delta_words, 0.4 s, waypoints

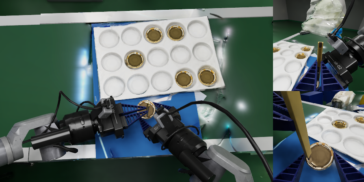R 41 814 189, -60 42 68, 75 1 66, 67. L 28 717 168, 96 7 29, 29 -10 -95, 10. Camera 879, 1 95 30, 100 -1 0

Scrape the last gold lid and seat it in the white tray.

R up 1 away 1 tipaway 0 close 41 L left 7 up 1 near 1 cw 1 tipleft 2 close 10
